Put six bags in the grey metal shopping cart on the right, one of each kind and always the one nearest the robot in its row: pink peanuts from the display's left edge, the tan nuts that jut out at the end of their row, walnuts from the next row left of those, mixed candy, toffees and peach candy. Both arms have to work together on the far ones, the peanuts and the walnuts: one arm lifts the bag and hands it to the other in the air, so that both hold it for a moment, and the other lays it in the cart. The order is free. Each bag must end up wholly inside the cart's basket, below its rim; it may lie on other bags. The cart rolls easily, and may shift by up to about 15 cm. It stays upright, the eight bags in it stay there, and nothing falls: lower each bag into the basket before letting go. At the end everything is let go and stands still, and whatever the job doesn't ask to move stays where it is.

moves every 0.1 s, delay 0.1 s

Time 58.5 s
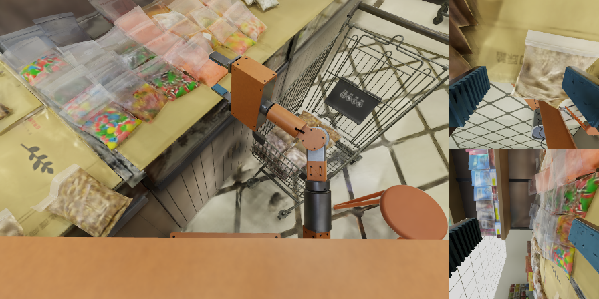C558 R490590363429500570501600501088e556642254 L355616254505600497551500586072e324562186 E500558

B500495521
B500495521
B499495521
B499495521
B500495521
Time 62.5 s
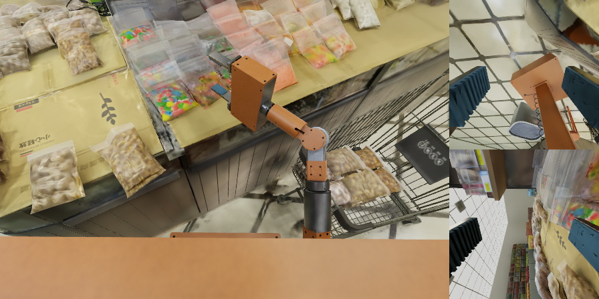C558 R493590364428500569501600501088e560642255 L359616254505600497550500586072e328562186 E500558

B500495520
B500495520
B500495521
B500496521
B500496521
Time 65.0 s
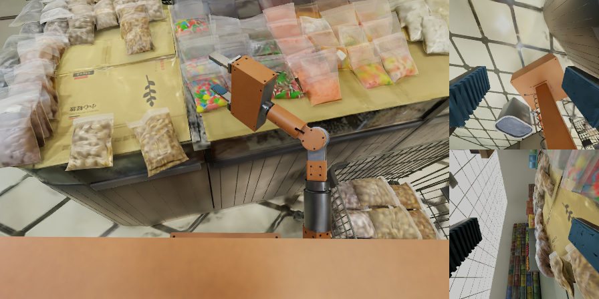C558 R493588368429500571501600501088e558641258 L357614260505600497552500586072e325560193 E500558

B501495520
B501496521
B501496521
B501496521
B501495521
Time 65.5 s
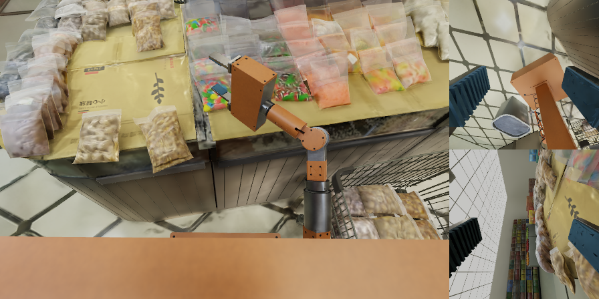C558 R493588368429500571501600501088e558641258 L357614260505600497552500586072e325560193 E500558

B501495521
B500495521
B500495521
B500495521
B501495520
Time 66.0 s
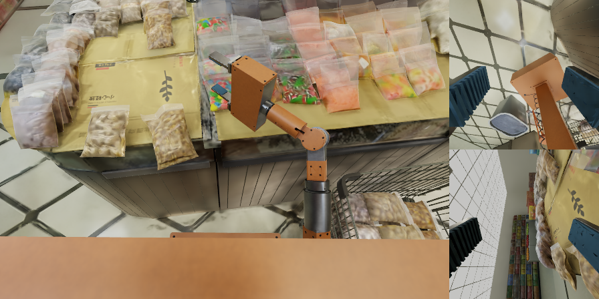C559 R490589366429500571501600501088e555642256 L354616259505600497552500585072e322562191 E500558

B501495520
B501495520
B500495521
B500495521
B500495521
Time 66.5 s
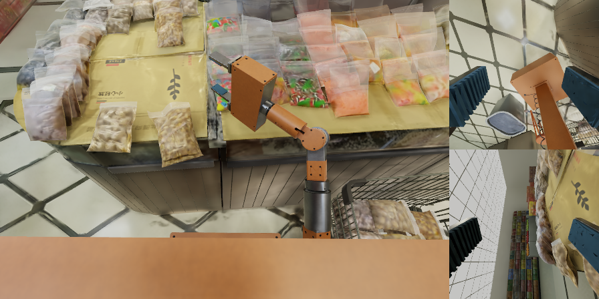C559 R490589366429500571501600501088e555642256 L354616259505600497552500585072e322562191 E500558

B501495521
B501495521
B501495521
B500495521
B500495521
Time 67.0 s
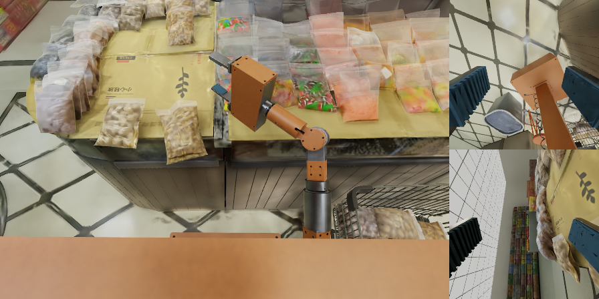C559 R490589366429500571501600501088e555642256 L354616259505600497552500585072e322562191 E500558

B500495521
B501495521
B501495521
B501495520
B500496520
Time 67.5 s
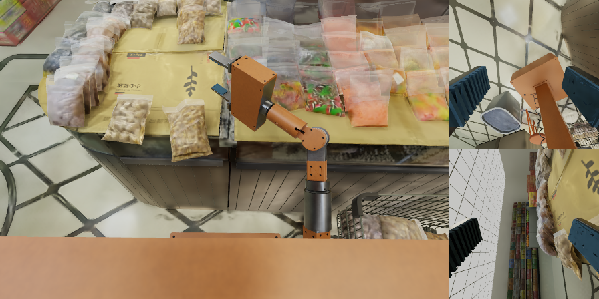C559 R490589366429500571501600501088e555642256 L354616259505600497552500585072e322562191 E500558

B500496520
B500495521
B501495521
B501496515
B500497509
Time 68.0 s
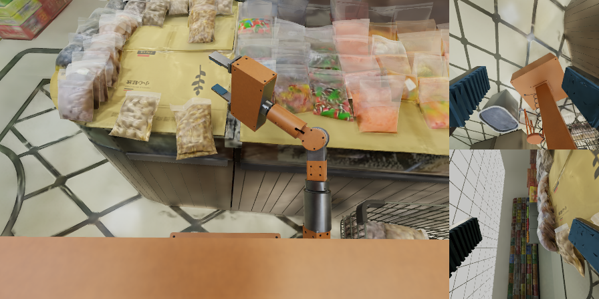C558 R492591366430500571501600501088e556643255 L355617259505600497552500585072e323563192 E500558

B500499505
hold
hold
hold
hold
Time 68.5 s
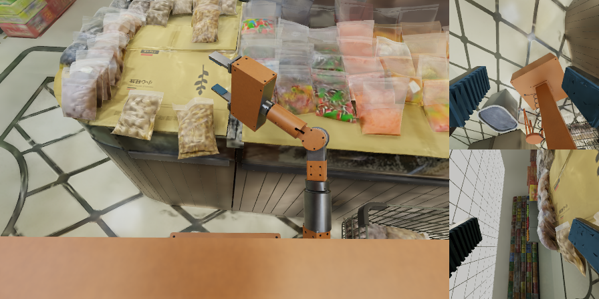C558 R492591366430500571501600501088e556643255 L355617260505600497553500585072e324565191 E500558

L501502501501497499500e502503496
L503506503504487496500e509511486
L506511507507476491500e518524474
L510516512510467485500e528538467
L516519519511461479500e537552466
L524521527512458473500e545565472
